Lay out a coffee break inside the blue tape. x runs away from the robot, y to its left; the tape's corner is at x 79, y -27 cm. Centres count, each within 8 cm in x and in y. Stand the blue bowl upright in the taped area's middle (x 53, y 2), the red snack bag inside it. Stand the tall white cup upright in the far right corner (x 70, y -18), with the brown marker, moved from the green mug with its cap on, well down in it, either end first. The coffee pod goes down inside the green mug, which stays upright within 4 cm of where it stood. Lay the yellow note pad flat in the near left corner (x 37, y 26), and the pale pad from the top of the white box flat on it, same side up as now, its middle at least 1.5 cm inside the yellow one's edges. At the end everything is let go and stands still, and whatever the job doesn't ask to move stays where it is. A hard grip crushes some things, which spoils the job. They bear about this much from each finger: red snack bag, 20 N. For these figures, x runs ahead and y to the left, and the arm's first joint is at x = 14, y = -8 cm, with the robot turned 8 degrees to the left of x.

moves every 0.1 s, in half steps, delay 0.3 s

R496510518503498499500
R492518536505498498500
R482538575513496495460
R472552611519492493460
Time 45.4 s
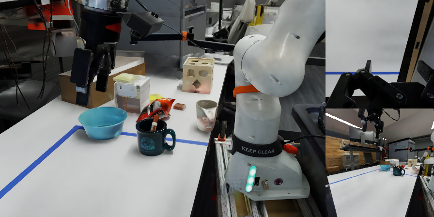C524 R461559389482598496480492402088e588474423

R460570643522490491460
R454582660525488490469
R452588670526488488478
R452592670526486488488
R453594668524486487500
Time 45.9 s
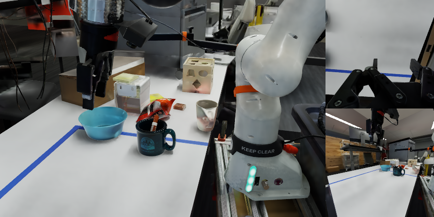C524 R459567405486599506482503402061e583473421

R453594668523486489500
R454598666521488488500
R454600666521488488500
R453600664519488487500
R449600662519488487500
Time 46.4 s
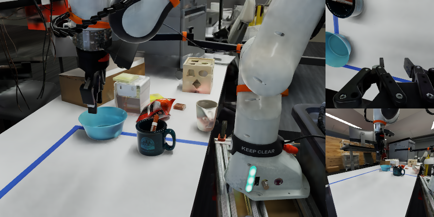C524 R453581435492598521488520403044e568469421

R447594648517490488500
R448590632515494492500
R453574599512498494500
R458556573508498497500
R464532543
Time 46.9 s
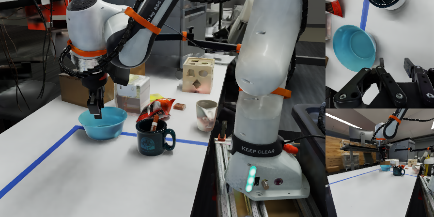C524 R449601468499593536498536407044e544469430

R471514524
R476502513
R480496508502502505500
R485496508502502505500
R485496508
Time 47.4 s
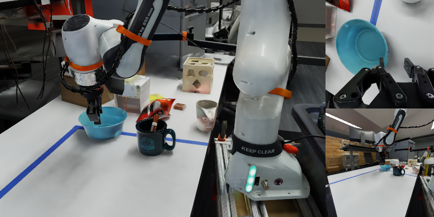C524 R445610479502592539502539408044e532473438

R488498507
R491500505
R496502503
hold
hold
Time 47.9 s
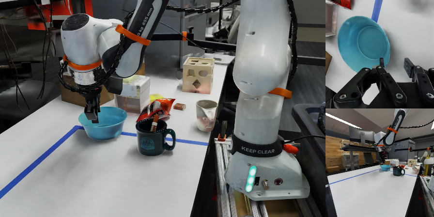C524 R443609480500592540501540408044e531473438

hold
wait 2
R502516510
R505530522
R507554532
R505572536
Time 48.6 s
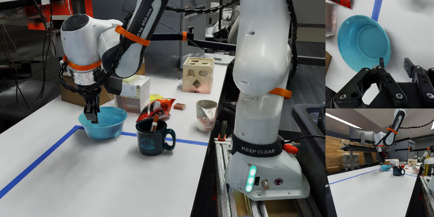C524 R443609480500592540500540408044e530474439

R501574534
R498570528
R495562524
R491554523
R492546521
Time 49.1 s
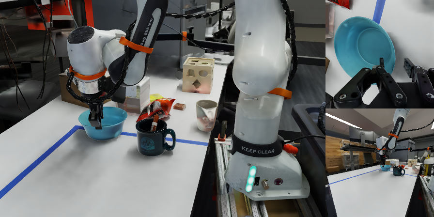C524 R444617485500591540500540409044e526476442

R493540519
R494526513
R494514508
R494504504499502502460
R495500502499500502460
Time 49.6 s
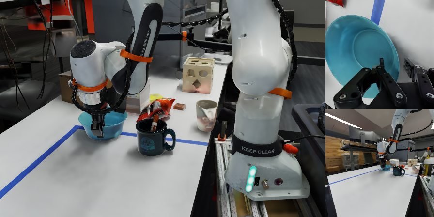C524 R444628489501592540500540408044e518481448

R497498501500500500460
R499498502500500500469
R500498500500500500479
R500498500500500500488
hold
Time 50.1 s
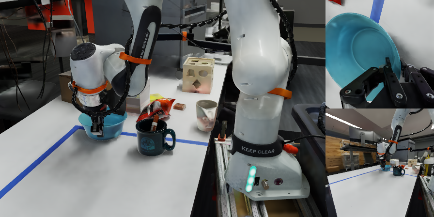C524 R444630490500592540500540408017e517482449

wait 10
R500478500
R500458500
R501442494
R505432489501502498496
R512432457500508496496
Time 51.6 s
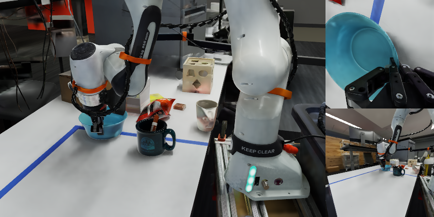C524 R444630490500592540500540408004e517482449

R519436423501514494496
R520440388499518493496
R522444366501524494496
R521446359500528496496
R520450361502532496496
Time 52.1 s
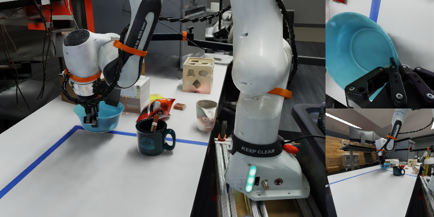C524 R440619484500592539494539408004e522478444

R523458365502534496496
R525466370502534496496
R527478369503534495496
R529488370503532495496
R536500364503532495496
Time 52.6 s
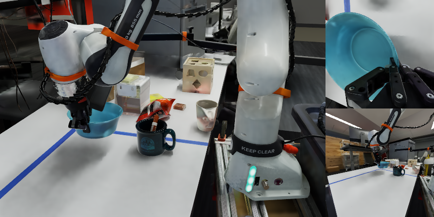C524 R440611458506593537480537410004e526475435

R540508362503532495496
R543522359503530495496
R541534358503530493496
R536546388503524493496
R527556420502520492496
